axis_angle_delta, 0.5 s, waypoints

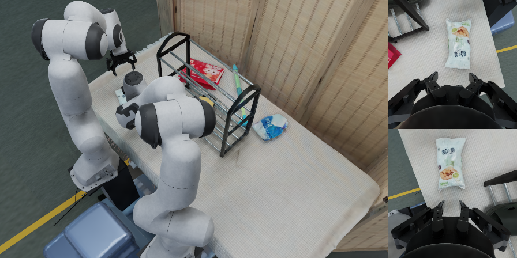R 257 291 99, 7 20 -98, 93 -35 -1, 40. L 358 530 126, -5 -15 -99, -94 35 -1, 85. Camera -145 -490 1299, 37 38 -85, 72 -70 0

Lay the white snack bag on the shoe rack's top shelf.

right position: 0.1 0.2 -0.4; rotation: -0.93 -0.35 0.09 0.7; gripper: 4.0
left position: -0.6 1.1 -3.9; rotation: -0.12 0.53 -0.84 0.8
